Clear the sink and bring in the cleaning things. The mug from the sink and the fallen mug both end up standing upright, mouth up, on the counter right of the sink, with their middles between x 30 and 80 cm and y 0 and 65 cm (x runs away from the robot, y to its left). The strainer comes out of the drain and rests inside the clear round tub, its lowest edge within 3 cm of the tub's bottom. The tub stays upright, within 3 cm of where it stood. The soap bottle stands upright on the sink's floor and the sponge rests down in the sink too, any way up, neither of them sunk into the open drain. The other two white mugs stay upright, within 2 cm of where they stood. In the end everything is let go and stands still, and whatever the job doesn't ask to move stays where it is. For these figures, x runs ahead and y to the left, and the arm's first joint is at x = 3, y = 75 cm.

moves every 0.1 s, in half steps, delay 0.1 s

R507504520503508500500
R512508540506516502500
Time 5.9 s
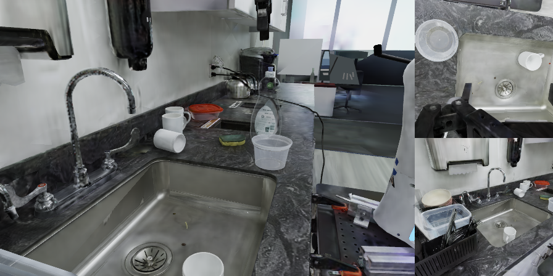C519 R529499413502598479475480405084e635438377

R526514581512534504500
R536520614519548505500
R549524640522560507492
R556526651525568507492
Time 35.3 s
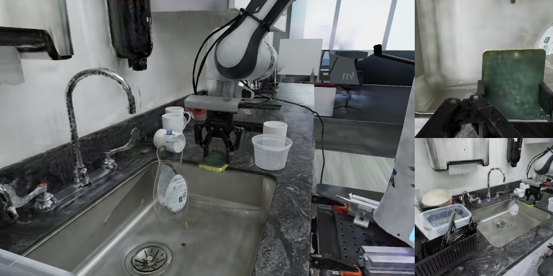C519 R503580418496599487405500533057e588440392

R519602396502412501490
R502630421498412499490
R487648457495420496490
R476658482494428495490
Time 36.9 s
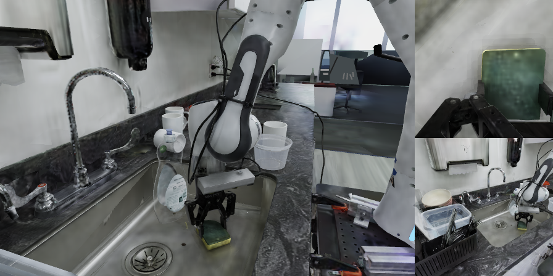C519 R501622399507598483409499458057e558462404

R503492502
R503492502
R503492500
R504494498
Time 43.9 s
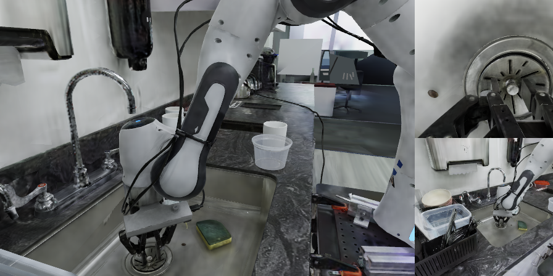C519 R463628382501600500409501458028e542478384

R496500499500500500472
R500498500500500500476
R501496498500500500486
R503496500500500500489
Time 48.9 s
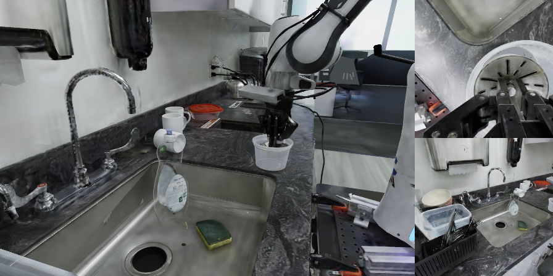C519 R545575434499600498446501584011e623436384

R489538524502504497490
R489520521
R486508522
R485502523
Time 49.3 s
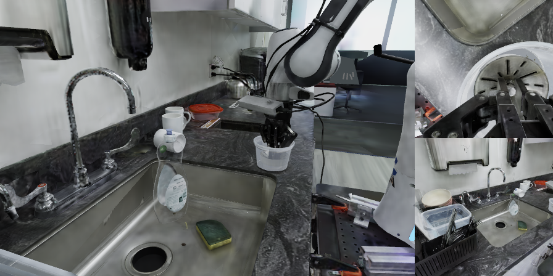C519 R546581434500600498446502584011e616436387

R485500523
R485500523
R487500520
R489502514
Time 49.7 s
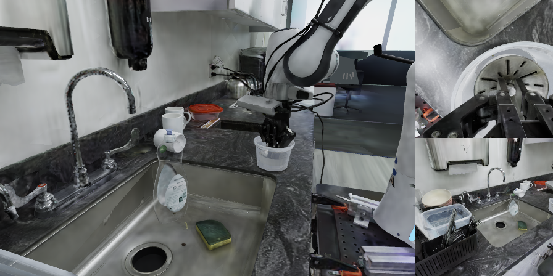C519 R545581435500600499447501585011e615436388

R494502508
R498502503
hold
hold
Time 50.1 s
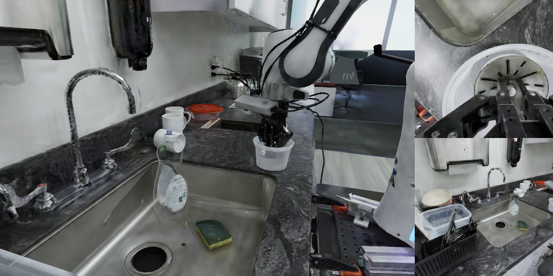C519 R544581437501600499447501585011e613436389

hold
hold
hold
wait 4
R501498498502500501514
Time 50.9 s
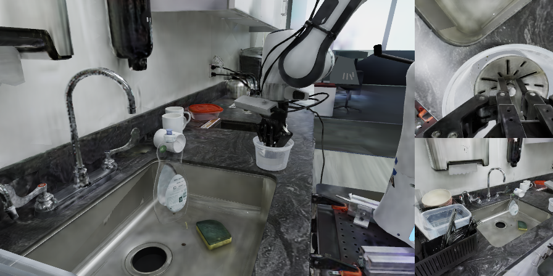C519 R544582437501600499447501585011e613436389

R501498498502500501509
R502498497502500501508
R502498497
R504498495
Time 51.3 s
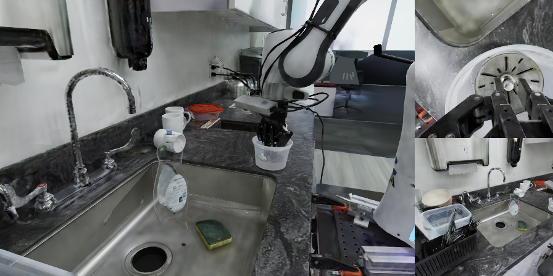C519 R544581437500600499448501585020e613436389

R502500497
hold
hold
hold
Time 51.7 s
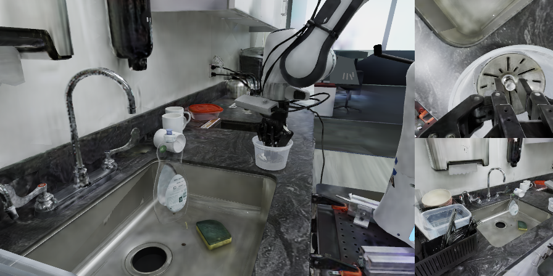C519 R544581437500600500448500585020e614436388

hold
hold
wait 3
R503476502
R503454502
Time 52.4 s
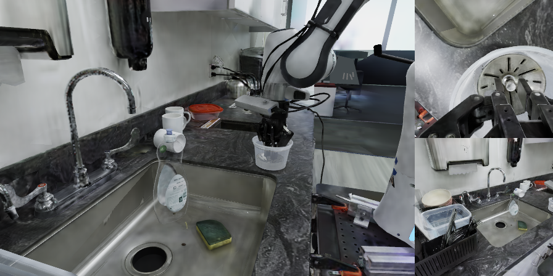C519 R544581437500600500447500585020e614436388

R502420501
R504392498
R503390500
R503398500497498498500
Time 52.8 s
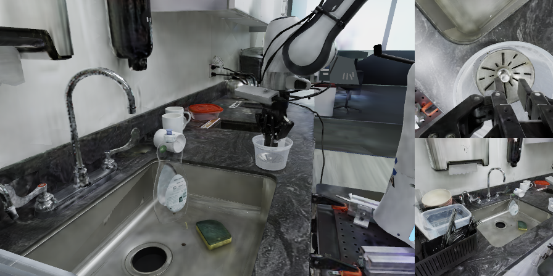C519 R543572437499600501447499585020e622436384

R484422508501482496500
R465438516502468494500
R433456529506444492512
R406468537509426489512
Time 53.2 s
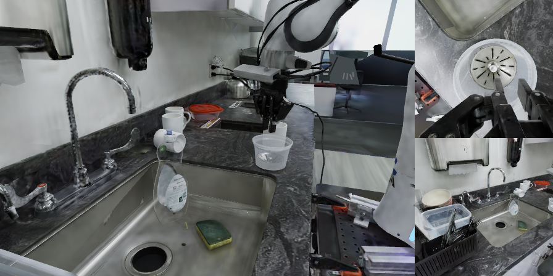C519 R540560439497600504441495580021e629437381

R388486545511414489520
R375500551514408485511
R365516558515406487520
R359528563517406491511
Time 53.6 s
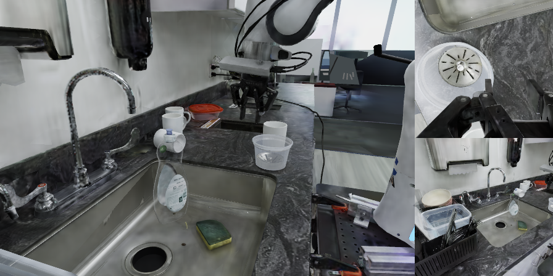C519 R526555444496599511414491550042e621436385

R357538565519404492520
R357542565519404492511
R359542563520406493520
R355542561520406493512
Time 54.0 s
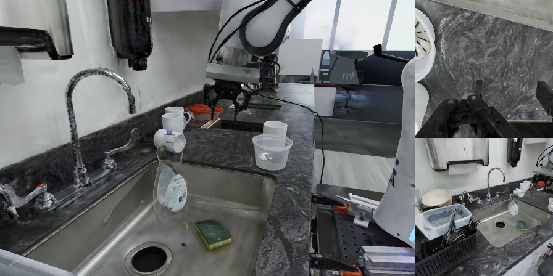C519 R506557451490598519401489504062e603437390

R356540556519406495520
R356540553521406496512
R360536549521408496511
R364536547520410497500
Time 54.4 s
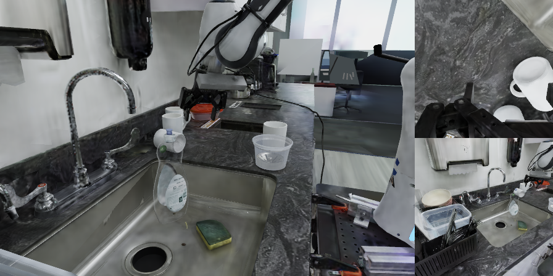C519 R488560458481595523410492458081e588441393

R379534543517418498500
R391534540516428499500
R416536534511444499500
R433540525508458499500
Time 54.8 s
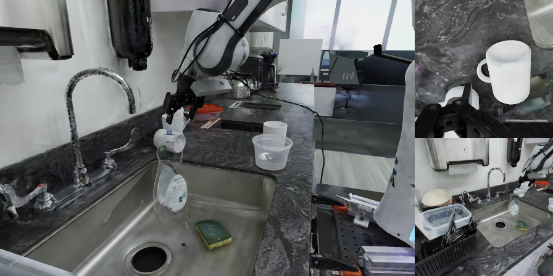C519 R472563462472593523432497426083e577446397

R454534518504474498500
R469526511501484498500
R477520507501490498500
R481516505500492500500
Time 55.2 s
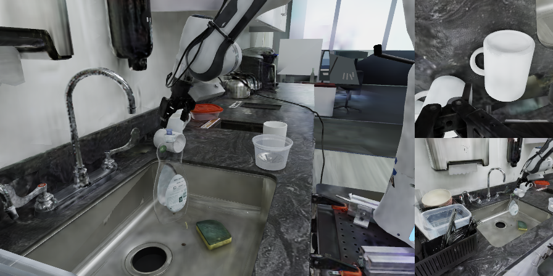C519 R467566464470593522441500419083e573449400

R484514505500492500500
R484516505500494500500
R486514505
R489512504
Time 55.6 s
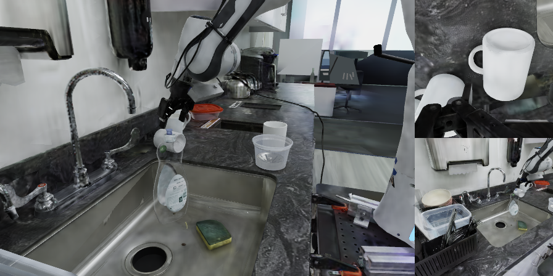C519 R466566465469593521443500418083e572449401

R493506502
hold
hold
R502496497
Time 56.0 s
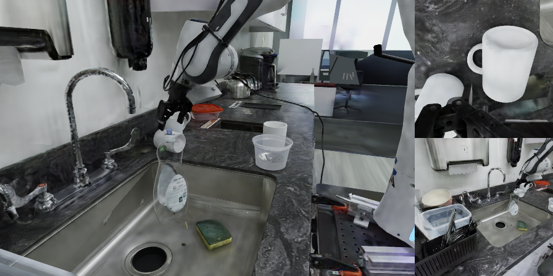C519 R465568465469593521444500417083e570451401

R502496497
R502498497
R502498497
R502498497
R502498497
R504498498
R504498498
R504498498
R504520498
R504540498498502499500
R504566498
R500584500
R497580500
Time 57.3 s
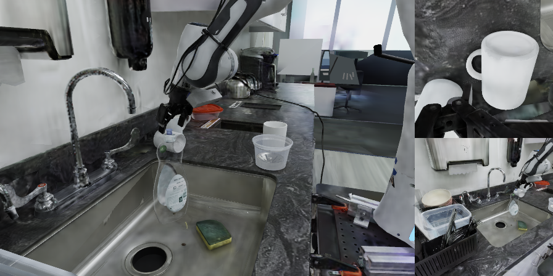C519 R466572465470593521443500418083e569452402

R496570502
R496544502
R495524504
R493510502
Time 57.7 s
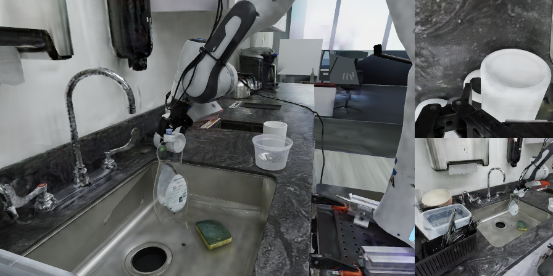C519 R466581464470593521443500418083e565456404

R493506502
R493506502
R495506504
R495506504
R495506504
R496506505500500500460
R496504505500500500460
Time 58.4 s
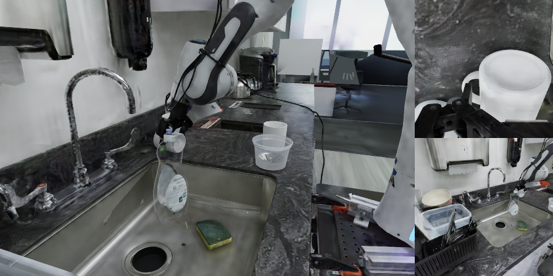C519 R465582464470593521443500418082e564456404

R498502503500500500460
R499500502500500500460
R500500500500500500460
R500500500500500500460
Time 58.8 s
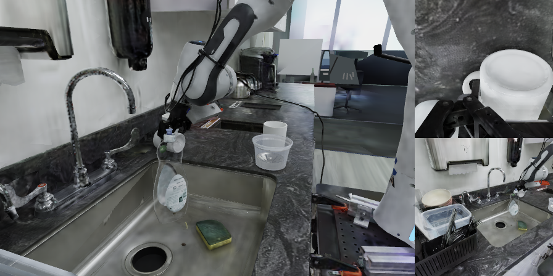C519 R465582465470593521443500418068e564456404

R500500500500500500460
hold
R503482500
R508462499500504500490
R541444499498522496490
R575428497496542492490
R619430493494562491490
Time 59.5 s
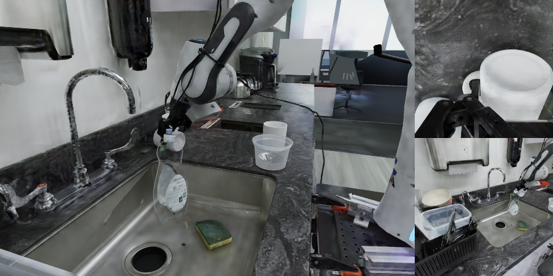C519 R466580466470593522440500420068e565455403

R652436486496576492490
R660466482498576496490
R657492479500572500490
R629518476500558503490
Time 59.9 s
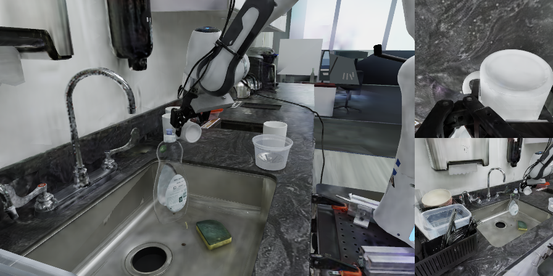C519 R482574469482593531417502445068e570449396

R601534477501546506490
R563536477500530507490
R537534481501518506490
R520520487501510506490
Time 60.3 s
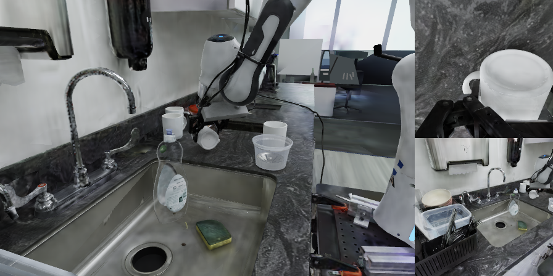C519 R495580467488593534407502463068e573447393

R512508494502506504490
R509500494500506503490
R511496496
R511496496
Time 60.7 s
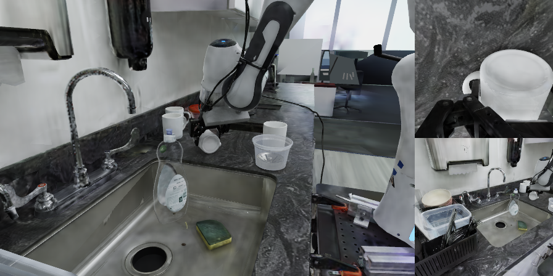C519 R496582467488593535407501464068e572448393

R511496496
R509496494
R509496494
R508496493
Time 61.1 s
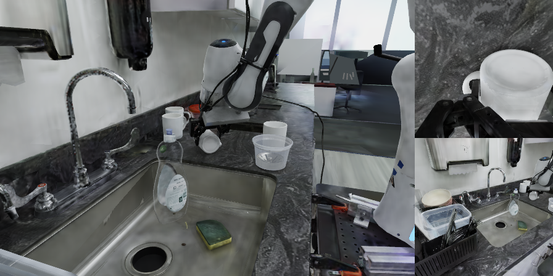C519 R496582467488593535406500466068e572448392

R508496493
R506496492
R502496494
R500496497
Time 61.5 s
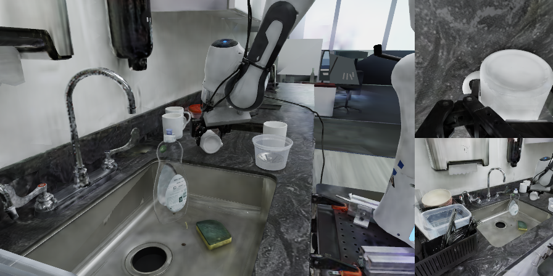C519 R497582466488593535406500467068e572447392

R498496499
R497496500
R496496502
R498498503
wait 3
R499498502501500498516
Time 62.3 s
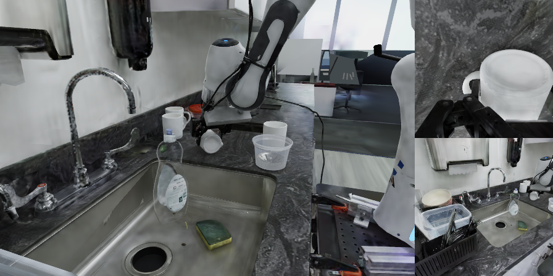C519 R497582466488593535406500467068e573447392

R499498502501500498516
R499498502501500498516
R499500502501500498509
hold
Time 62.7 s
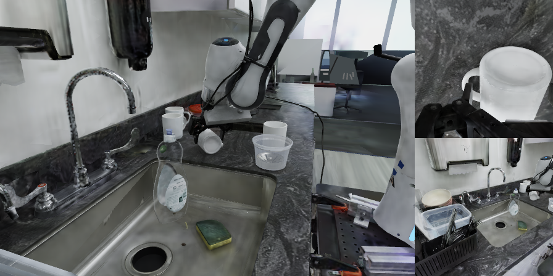C519 R497581466487593535406500466083e573447392

R503506500
R503506500
R503506500
R503506500
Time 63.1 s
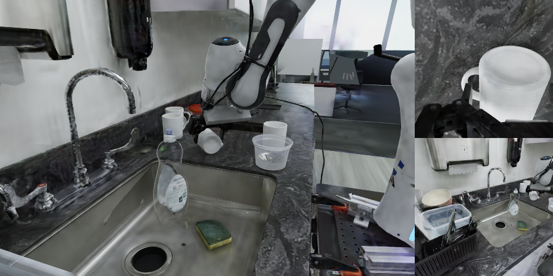C519 R497581466487593535406500466083e573447392

R502506501
R502504501
R500504503
R499504502
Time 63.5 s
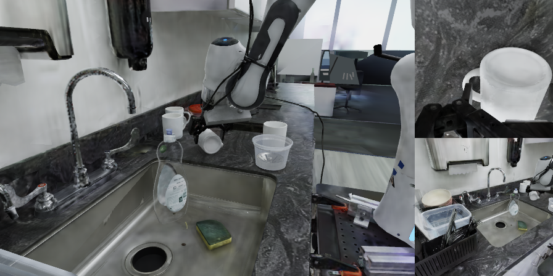C519 R498581466488593535406501466083e573447392

hold
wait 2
R496498502
hold
hold
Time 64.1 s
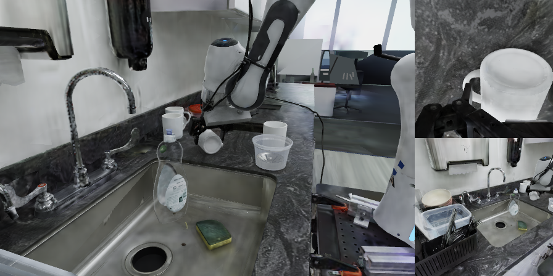C519 R497581466488593535406501466083e573447392

hold
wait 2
R500496500493500500500
R500492500487500497500
R500486500473500492500
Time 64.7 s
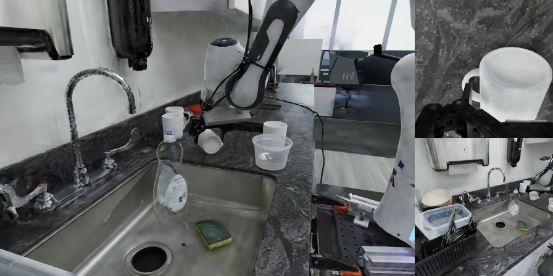C519 R497581466489593535406501467083e573447392

R501480498461498488500
R500476497449496484500
R497472498441494485500
R494476495434492485500
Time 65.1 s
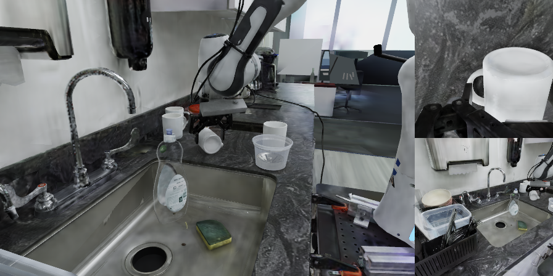C519 R499581466498599517405503470083e573448397

R490484497432492483500
R483498499432494483500
R476510502432494483500
R472520504435494486500
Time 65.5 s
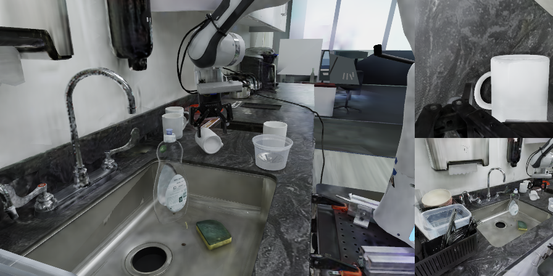C519 R501576465509598484405504469083e571452405

R470526507439494488500
R471530508450496492500
R473530509460496497500
R474526508473496502500
